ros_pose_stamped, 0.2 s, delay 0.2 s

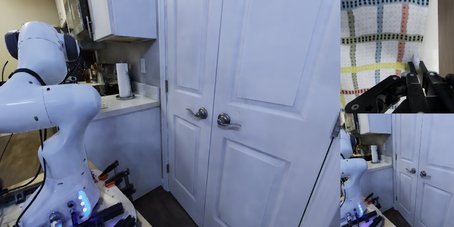R 745 -202 16, 7 -2 -100, 34 94 0, 9. Camera -500 63 330, 64 -69 -34, -73 -68 -1
pose: {position: {x: 0.7449, y: -0.2019, z: 0.0164}, orientation: {x: 0.170, y: 0.985, z: -0.006, w: 0.038}}
gripper: {position: 0.0092}

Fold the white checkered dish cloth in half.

pose: {position: {x: 0.7462, y: -0.2024, z: 0.0161}, orientation: {x: 0.171, y: 0.984, z: -0.009, w: 0.048}}
gripper: {position: 0.0004}
